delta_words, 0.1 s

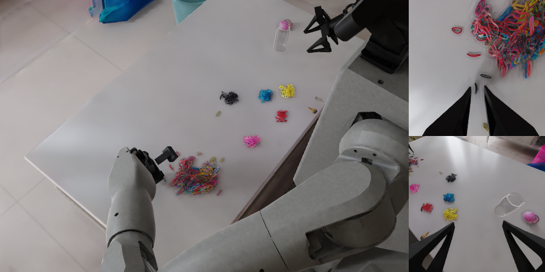R 373 1062 1049, -75 67 1, 1 0 100, 89. L -160 1189 570, 18 96 24, 56 10 -82, 25. Camera 1209, 0 85 52, 100 0 0

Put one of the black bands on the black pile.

R right 0 tipaway 0 open 1 L right 1 down 4 away 2 tipaway 1 close 1
